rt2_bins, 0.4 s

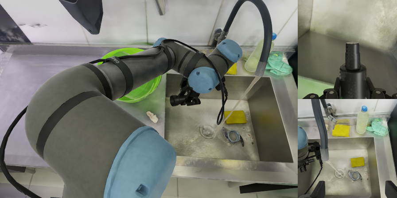R 368 -367 680, 49 2 -87, -1 -100 -3, 88. L 489 -89 300, -6 34 -94, -95 -30 -5, 37. Camera 90 -1 1017, 48 7 -87, 7 -100 -4

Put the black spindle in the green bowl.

0 128 128 128 128 128 128 0 120 170 203 162 90 158 255
